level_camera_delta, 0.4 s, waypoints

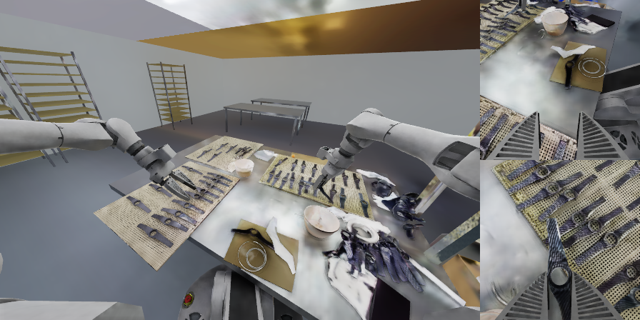R 430 487 608, -6 96 27, 90 -6 42, 32. L -198 419 466, 67 74 -6, -9 1 -100, 57. Base. Camera 613, 1 49 87, 100 -3 0

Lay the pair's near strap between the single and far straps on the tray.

R583475516514545502489 L500500500500500500501 B500500500
